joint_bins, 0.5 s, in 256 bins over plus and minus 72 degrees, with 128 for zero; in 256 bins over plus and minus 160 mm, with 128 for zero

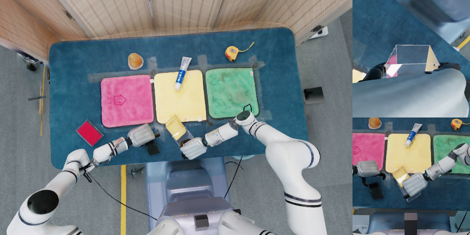R joints 84 -91 -19 -57 -136 69 3, 275 -15 65, 0 0 -100, -56 83 0, 81, tips -13 79 141, -19 146 151, -26 80 94, -40 82 78, -56 83 70. L joints -50 -72 6 -70 128 54 -30, 323 184 66, -39 -17 -91, 39 -92 1, 80, tips 16 79 139, 31 147 147, 28 78 83, 42 83 73, 66 78 80. Camera 330 49 884, 11 -1 -99, -10 -99 0

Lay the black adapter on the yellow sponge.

128 128 128 128 128 128 128 151 128 128 128 128 128 128 128 128 128 128 128 128 128 128 128 130 129 130 130 131 133 128 193 128 128 128 128 128 128 128 128 128 128 128 128 128 128 128
